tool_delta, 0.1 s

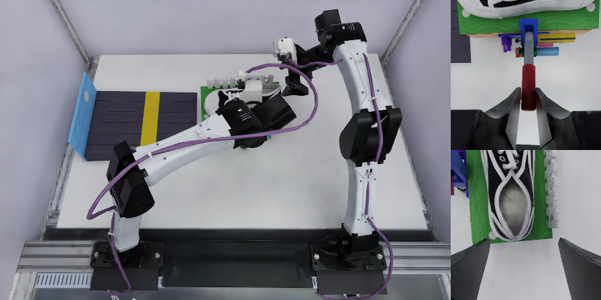R 157 748 648, -75 65 13, -1 -21 98, 86. L 43 749 470, -2 70 71, 100 -1 3, 19. Camera 955, -2 88 48, 100 2 0

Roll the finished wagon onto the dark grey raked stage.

R490477469496497507501 L500500500500500500499
